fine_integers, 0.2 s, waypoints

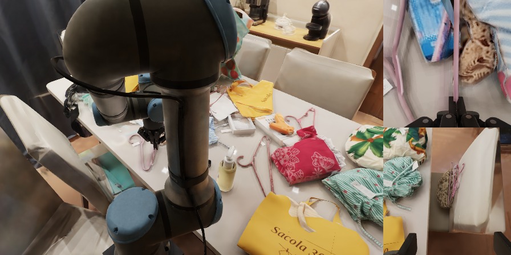R 369 -352 419, 47 2 -88, 1 -100 -2, 88. L 284 592 19, 0 0 -100, 60 -80 0, 4. Camera -119 -4 707, 55 54 -64, 70 -71 1
36944,-35201,41903,-30282,-124,-7590,8758,28405,59246,1914,-29752,-9997,19,395

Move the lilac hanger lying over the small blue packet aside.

36944,-35201,41907,-30281,-124,-7591,8760,27700,59956,3914,-29700,-10212,29,0
